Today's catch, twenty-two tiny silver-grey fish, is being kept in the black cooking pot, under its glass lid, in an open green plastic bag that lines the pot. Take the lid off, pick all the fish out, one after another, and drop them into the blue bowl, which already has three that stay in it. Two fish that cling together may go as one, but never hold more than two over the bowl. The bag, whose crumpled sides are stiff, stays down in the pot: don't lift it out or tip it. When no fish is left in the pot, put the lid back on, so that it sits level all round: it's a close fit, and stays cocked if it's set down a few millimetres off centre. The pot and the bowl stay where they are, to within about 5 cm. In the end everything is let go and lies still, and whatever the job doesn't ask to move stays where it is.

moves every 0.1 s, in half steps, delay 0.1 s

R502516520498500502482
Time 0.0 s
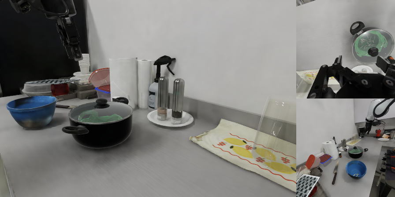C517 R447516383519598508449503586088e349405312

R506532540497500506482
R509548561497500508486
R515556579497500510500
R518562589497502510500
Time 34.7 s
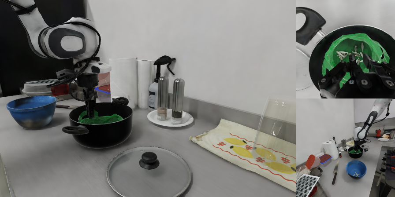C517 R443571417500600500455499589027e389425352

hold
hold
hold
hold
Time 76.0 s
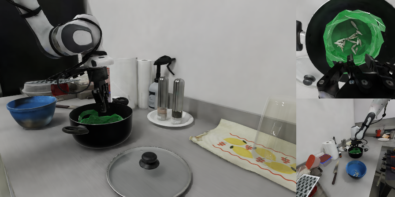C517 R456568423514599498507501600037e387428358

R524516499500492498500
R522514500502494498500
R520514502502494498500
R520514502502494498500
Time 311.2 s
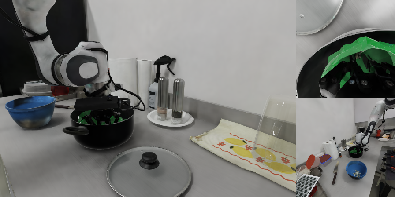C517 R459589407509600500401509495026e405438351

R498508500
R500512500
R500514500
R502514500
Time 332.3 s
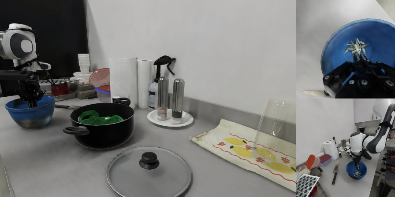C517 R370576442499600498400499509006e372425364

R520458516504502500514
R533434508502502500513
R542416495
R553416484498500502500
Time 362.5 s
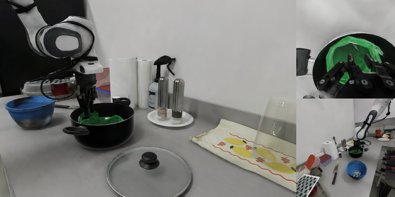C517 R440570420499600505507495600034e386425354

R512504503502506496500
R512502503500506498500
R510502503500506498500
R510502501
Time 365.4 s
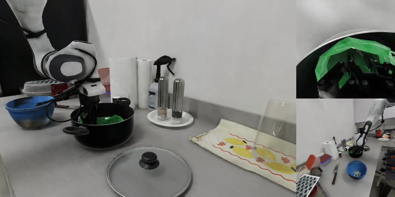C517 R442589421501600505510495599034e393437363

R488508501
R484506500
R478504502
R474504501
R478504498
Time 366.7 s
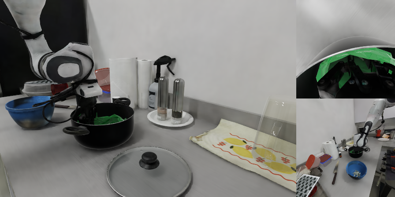C517 R438591421500600505510495599034e392437364

R494510501
R494508501500500500466
R496506502500500500466
R498506502500500500470
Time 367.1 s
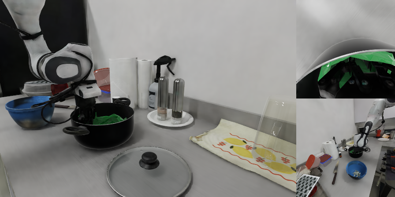C517 R438591421500600505510495599019e392437364

R500508502500500500481
R500508500500500500491
R502506500500500500493
R504482498500500500493
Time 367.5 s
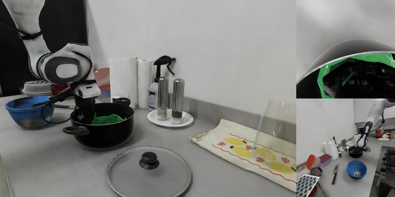C517 R438591422500600505510495599006e391436363

R508456497500500500494
R517422494
R527390491496500500494
R555376486494500501494
R582372481492498503494
R607380482490498501494
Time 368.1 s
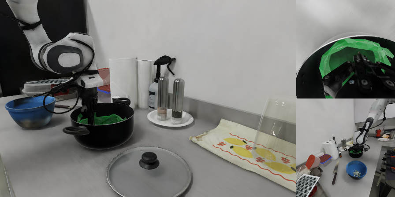C517 R443578423501600505512495599006e390431360

R621390483490496503494
R619404485490496501494
R611416486490494501494
R579442487492494501494
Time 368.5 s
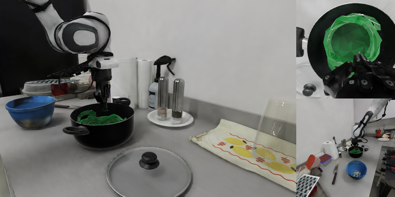C517 R456565422500600503513497599006e389428355

R549464489492492501494
R527482489494492501494
R519490488494492501494
R517492488494494501494
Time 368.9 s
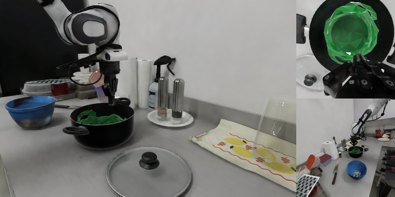C517 R462560422500600502513498599006e391428354

R517492488494494501494
R517494490494496501494
R515496492
R510498495
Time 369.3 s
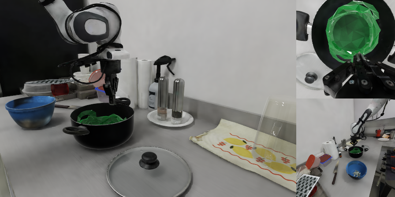C517 R463559421500600500511500599006e391428354

R504502498
hold
hold
hold
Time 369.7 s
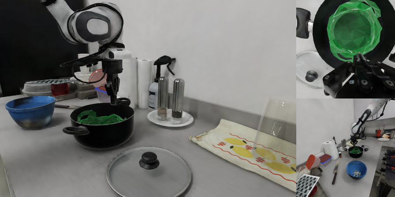C517 R465560420500600499510501599006e391428354

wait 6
R469498509
R441498516
R414498521
R396496521
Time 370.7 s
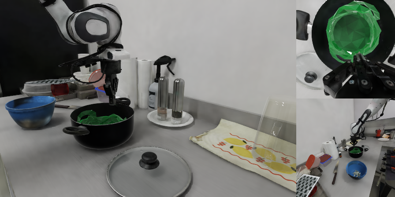C517 R460560423499600499509502600006e390428355

R397492517
R397490513
R399488511504504496495
R404488508504504496495
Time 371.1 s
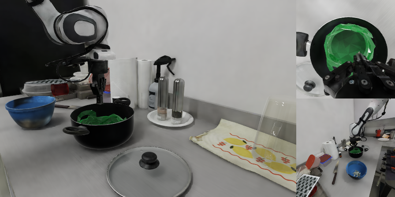C517 R448561427498600498508502600006e385426356

R402488509504504498495
R399490511504504498495
R405490510504504498495
R403490511504504498495
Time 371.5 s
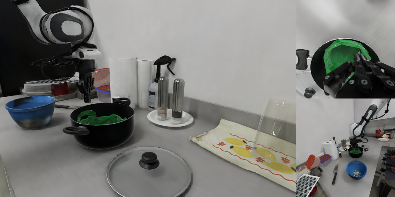C517 R432560430499600498508502600006e379423356

R401490511504504498495
R407490510504504498495
R405490510506504497495
R405490510506504497495
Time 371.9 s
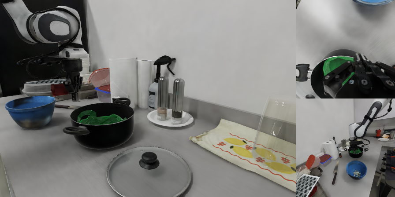C517 R419560434499600498508502600006e375421356

R409490510504506498495
R407490510504506498495
R405490512504504498495
R409490512504504498495
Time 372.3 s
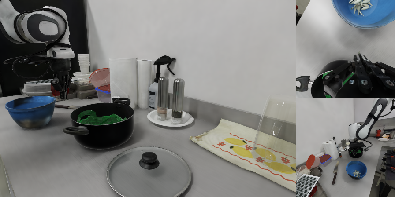C517 R406560437499600498508502600006e370419356

R407492512504504498495
R405492512506504497495
R411492512506504497495
R411504512506506497495
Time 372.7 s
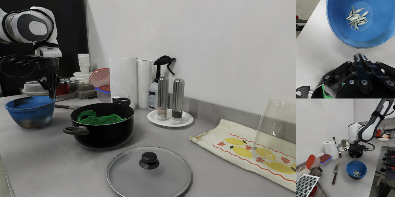C517 R392561440499600498508502600006e366419357

R411514512504506498495
R419520511504506498495
R427540512504504500495
R435560513
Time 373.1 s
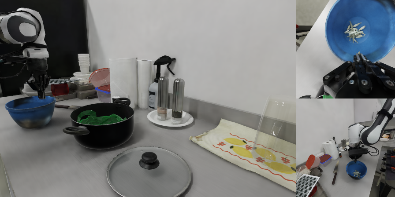C517 R379562442500600498508502600006e363419359

R445572512
R455586509
R461594510
R473568511504504500495
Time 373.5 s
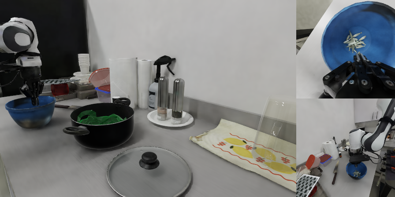C517 R372573442499600498508502600006e362423364

R485540514504504500495
R505486511504500498514
R521442508504496498514
R546408493504490498540
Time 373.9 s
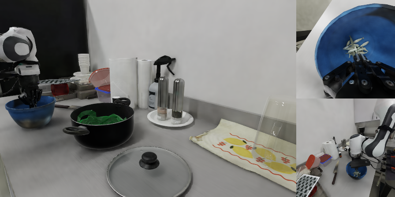C517 R370577443499600499507502600011e362426367

R565386473502484500540
R581396453500482500540
R584418437500484502540
R571444432500486502534
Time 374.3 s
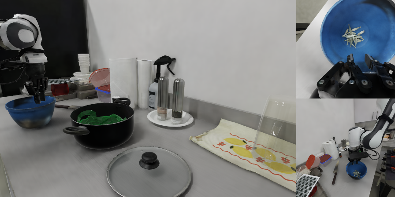C517 R382563442501600500499500600045e364420359

R563468429500486504524
R561482429500484504515
R559488431500484504505
R563490433500486504500
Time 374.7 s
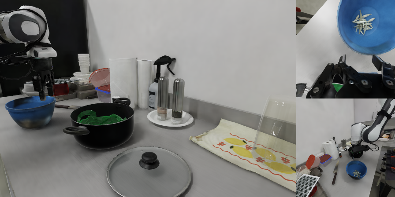C517 R394561434501600499491501600070e367416353

R567490436502486504500
R566490438502488504500
R568490440504486502500
R570488440504486502500
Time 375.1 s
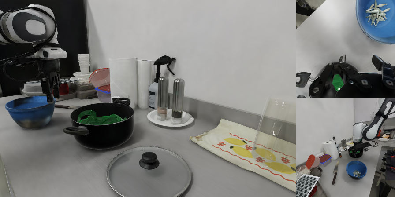C517 R405561426501600497484503599070e370416350

R566488442506486501500
R568490442506486501500
R570490442506486501500
R568490444506488501500
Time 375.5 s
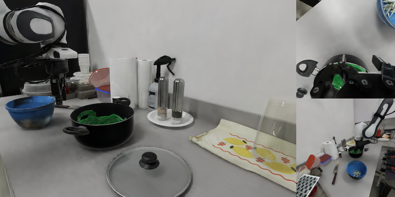C517 R417560418500600497476503597070e373415347

R570490444506488501500
R572492444506486501500
R569492446506486501500
R571492448506486501500
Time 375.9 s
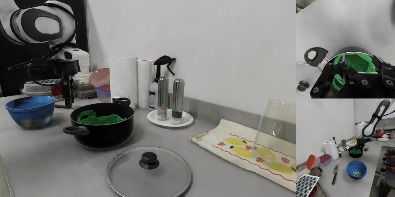C517 R428560409500600497469503595070e376415344

R575490450506486499500
R573490454506488499500
R578492455506486499500
R578494455506486499500
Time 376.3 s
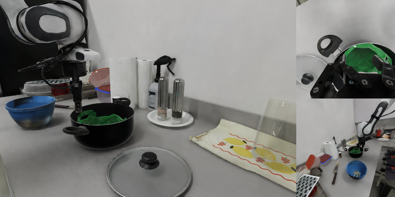C517 R439560401500600497462503593070e379415341

R576496458506486501500
R580500455504486502500
R582502455504486502500
R580504457502488502500
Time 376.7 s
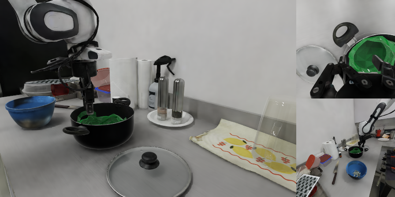C517 R451558394501600499455502589070e382416339

R580506455502488504500
R580506455502486504500
R578504457502486504500
R580504455502486504500
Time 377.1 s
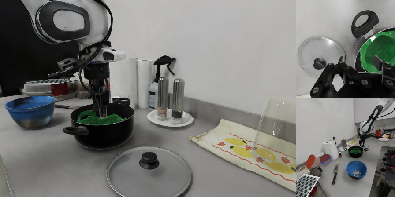C517 R463559386501600499449502586070e387418338

R582506455502486504500
R580506457502486502500
R582512457502486502500
R582518457502486504500
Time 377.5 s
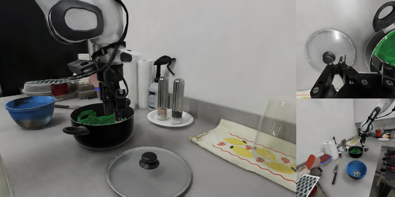C517 R473559379501600498443502582070e392420336

R578522459502488504500
R580532461504488504500
R575538466504488504500
R567538471504488504500
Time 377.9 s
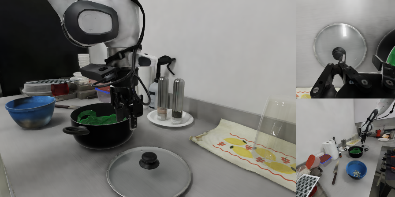C517 R485561371501600498437502577070e398424335

R554536480504490504500
R545530487504492502500
R536526494504494502500
R530522497504496502500
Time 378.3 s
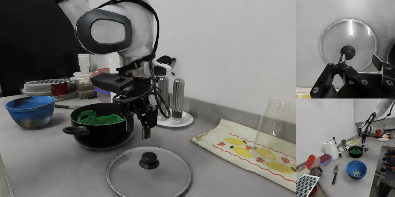C517 R492566366501600498433502574070e404429335

R524518499504496502500
R522516500504496502500
R520514498504498504500
R520514498504498504500
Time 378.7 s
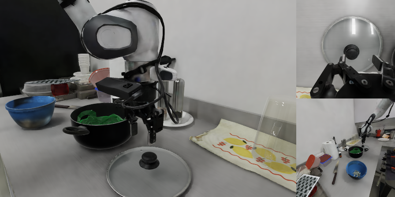C517 R495568365501600498431502573070e406431335

R518514498504498504500
R514512500506498501500
R508510503
R505506506
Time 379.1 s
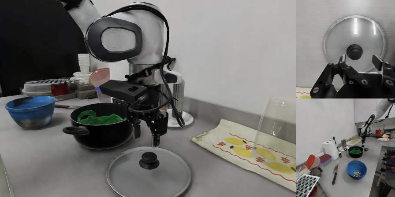C517 R497569364501600497430502572070e408433335

R505504508
R505502510
R505504508
R502504504
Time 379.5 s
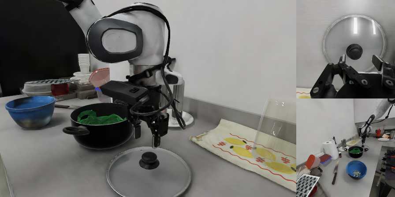C517 R497570364500600499430501572070e408433335

R502504502
hold
hold
hold
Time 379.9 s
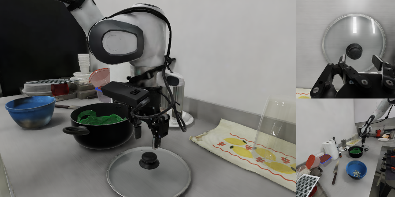C517 R498570365500600500430500572070e409434334

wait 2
R504524500
R506550499
R508574499
R510588499
R512568499
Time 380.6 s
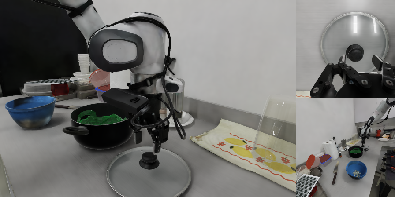C517 R498578365500600500430500572070e412437335

R510542501
R510516501
R508500503
R506494501
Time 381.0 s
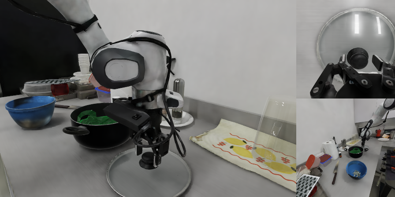C517 R499583365500600500430500572070e415442336

R502496500
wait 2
R496500498
R496502500
R496502500498500502460
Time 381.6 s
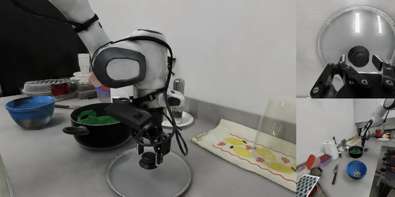C517 R500583365501600500430500572070e415442336

R496502498498500502460
R496502498498500502460
R498502498498500502460
R498502498498500500460
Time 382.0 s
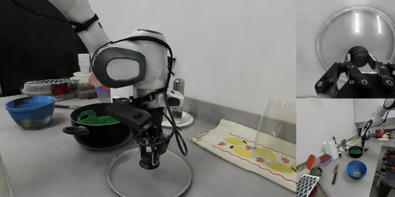C517 R499583365500600500430500572046e415442336

R498504498498500500460
R498476498498500500460
R498450498
R498422498
